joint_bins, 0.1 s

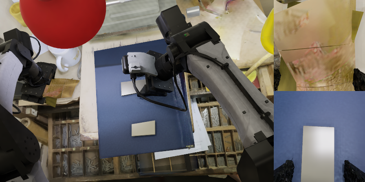R joints 27 134 121 -62 -42 -66, 405 101 128, -12 69 -72, 99 15 -2, 60. L joints 22 136 114 -63 -10 -59, 432 437 32, 1 18 -98, 99 -16 -2, 86. Camera 168 10 710, 35 16 -92, 5 -99 -15

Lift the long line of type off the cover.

128 129 129 128 128 128 162 128 128 126 130 127 127 234
